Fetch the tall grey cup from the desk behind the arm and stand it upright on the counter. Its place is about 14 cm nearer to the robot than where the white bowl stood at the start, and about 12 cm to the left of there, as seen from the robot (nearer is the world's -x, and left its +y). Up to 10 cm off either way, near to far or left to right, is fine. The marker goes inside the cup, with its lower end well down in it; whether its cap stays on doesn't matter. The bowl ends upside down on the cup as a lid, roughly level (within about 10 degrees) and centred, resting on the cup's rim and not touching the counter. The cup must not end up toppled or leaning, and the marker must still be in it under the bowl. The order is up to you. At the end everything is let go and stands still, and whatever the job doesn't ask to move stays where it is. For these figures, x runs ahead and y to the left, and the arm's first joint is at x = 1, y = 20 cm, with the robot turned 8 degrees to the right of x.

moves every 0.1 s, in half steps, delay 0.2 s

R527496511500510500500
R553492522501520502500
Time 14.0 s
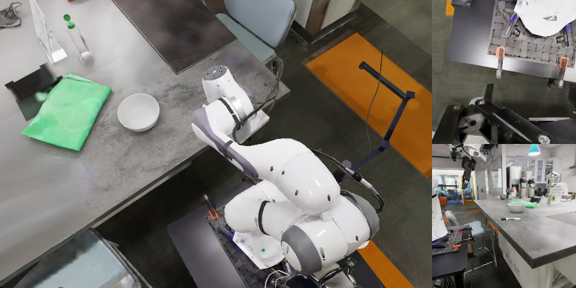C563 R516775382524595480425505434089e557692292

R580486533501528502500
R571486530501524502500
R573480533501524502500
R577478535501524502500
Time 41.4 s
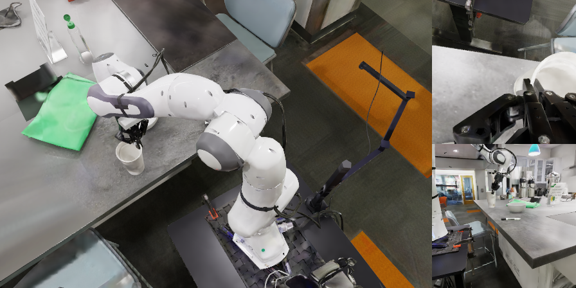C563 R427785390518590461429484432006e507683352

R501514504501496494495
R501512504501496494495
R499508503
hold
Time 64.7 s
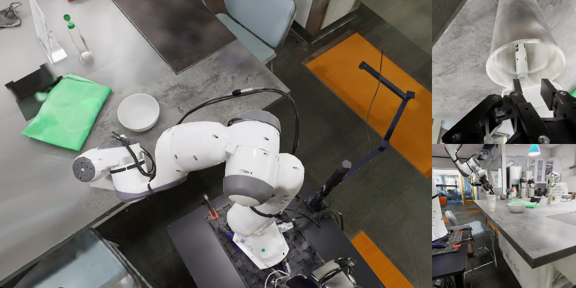C563 R418784389511582557402500519031e516678331

R466498576513510487500
R461504586516512487500
R455504598518514488500
R459506583516512492500
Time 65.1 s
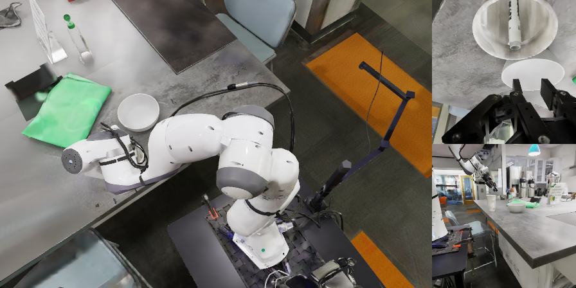C563 R416779398518578561403505523031e512679336

R456514582516514492500
R457518584518514491500
R454520593519516489500
R458518574518514491500
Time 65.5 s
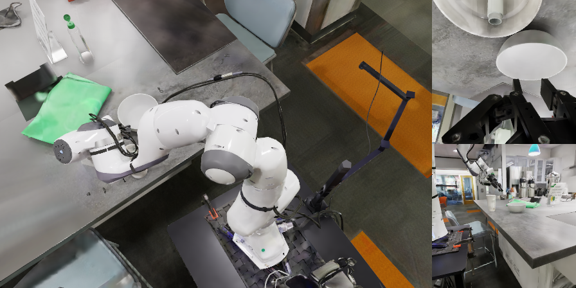C563 R412780410525573564404509527031e504683345

R456526575519514492500
R456532578521514491500
R453536584522516490500
R459530571521514491500
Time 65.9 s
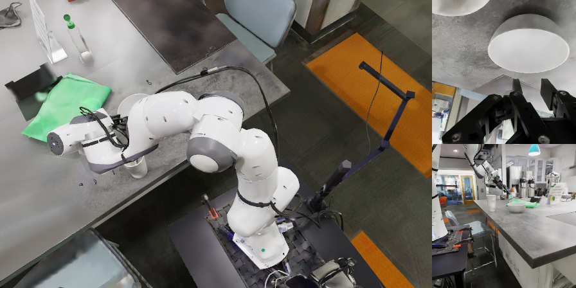C563 R409783421532569566406512533031e495689354

R457534572521514491506
R455536576523514492506
R454536582525514491500
R459532568522512493500
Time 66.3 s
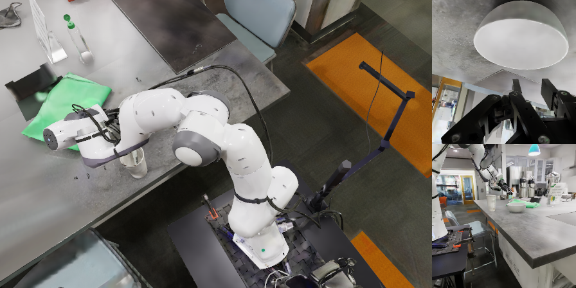C563 R405788431538563567409515538034e487697361

R462530562522512493500
R465522555520510494500
R467516551520510494500
R470512544518508495500
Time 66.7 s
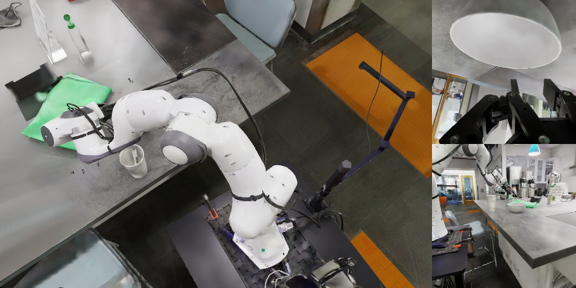C563 R402794440544558569411517543037e479707365

R472510538517508493500
R476506533516506494500
R478504529516504494500
R479502526514502493500
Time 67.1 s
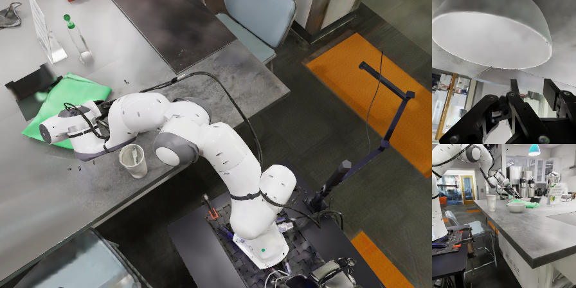C563 R400797445547555569413516546037e474713367

R481500525514502493500
R481500525514502493500
R483498521514502493500
R487496516513502494500
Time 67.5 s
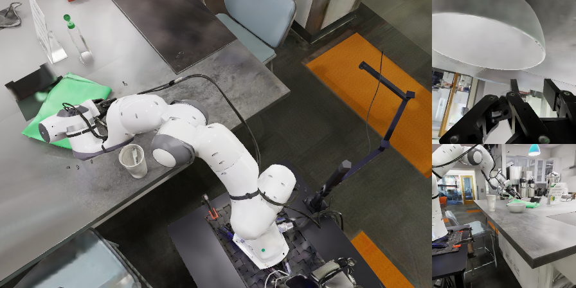C563 R398799449549553569414516548037e471718368

R489492512513502494500
R489490509511500495500
R489490509511500495500
R491490508511500495500
